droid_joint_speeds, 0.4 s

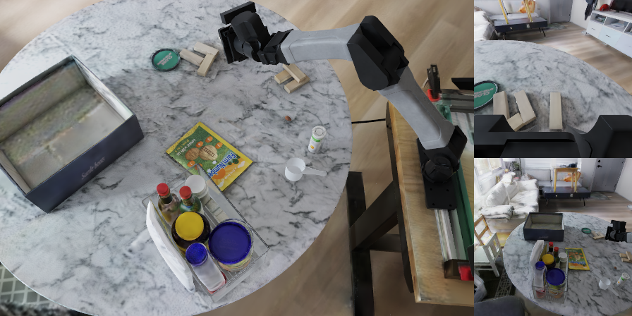R joints -28 145 112 1 24 14, 543 -360 22, 49 -72 -49, -83 -56 0, 49. Camera 468 454 905, 4 -46 -89, -100 -7 -1

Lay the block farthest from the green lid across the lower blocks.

[-0.01, 0.08, 0.07, 0.01, -0.01, -0.01, 0.35]
